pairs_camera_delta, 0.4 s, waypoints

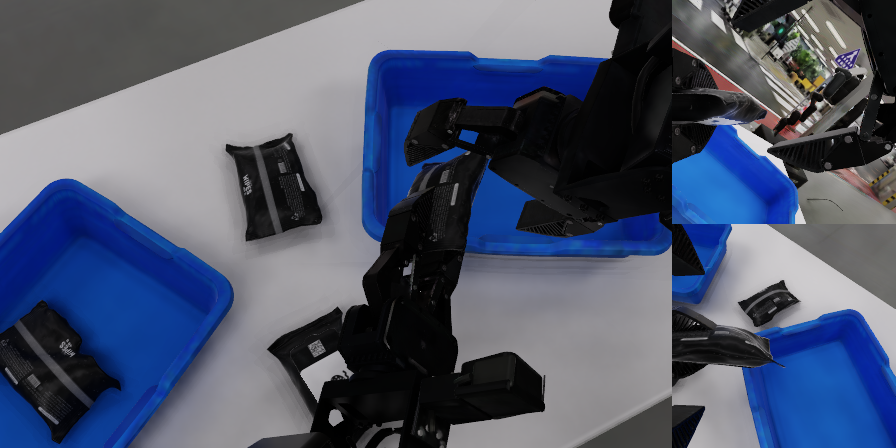R 101 -29 655, -37 13 92, 84 46 27, 104. L 84 -12 686, 26 -81 53, 67 55 50, 23. Camera 810, 0 -43 -90

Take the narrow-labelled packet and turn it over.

R: position x=+0 y=+0 z=-2 rotation rx=-0.3 ry=+0.1 rz=+0.0 grip=-1 | L: position x=+3 y=+1 z=-2 rotation rx=+13.0 ry=-39.2 rz=+26.1 grip=-23
